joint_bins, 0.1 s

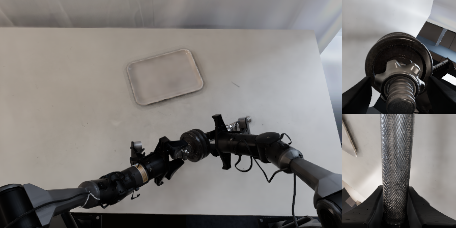R joints 14 89 -34 89 31 7, 265 -73 104, 30 65 -69, -80 -22 -56, 24. L joints -58 84 -19 2 -38 -115, 211 3 149, 50 -76 -42, 52 -12 84, 63. Camera -14 21 930, 41 1 -91, 1 -100 -1

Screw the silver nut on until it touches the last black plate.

128 128 128 128 128 128 0 128 128 128 128 128 128 139
